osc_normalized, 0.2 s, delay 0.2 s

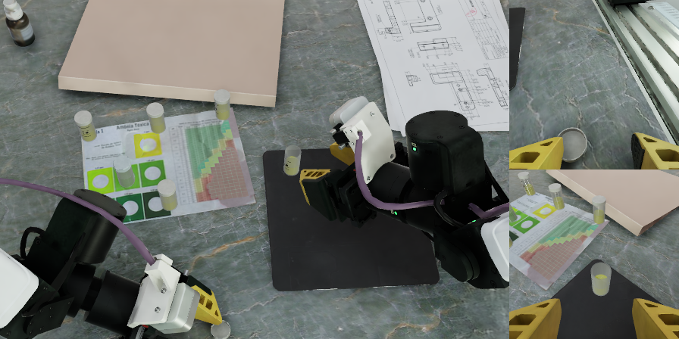R 315 -87 74, 62 64 -46, 71 -70 -1, 47. L 120 48 18, -20 -88 -42, -98 22 1, 44. Camera -112 2 711, 55 -1 -83, 0 -100 1

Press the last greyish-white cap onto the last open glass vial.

[0.000, 0.000, 0.000, 0.000, 0.000, 0.000, 0.00, 0.000, -0.004, 0.003, -0.013, 0.000, -0.008, 0.07]
